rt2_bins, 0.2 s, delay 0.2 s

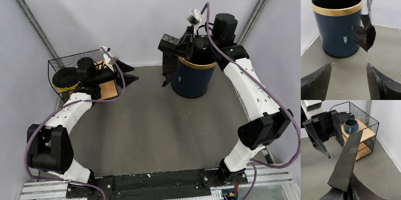R 405 -69 431, 25 96 -7, 97 -26 -4, 3. L 403 79 318, 30 -95 3, -95 -30 1, 56. Camera -98 39 858, 55 -4 -84, -7 -100 0

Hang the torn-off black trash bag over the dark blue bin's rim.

0 128 128 128 128 128 128 255 127 122 132 126 127 119 89
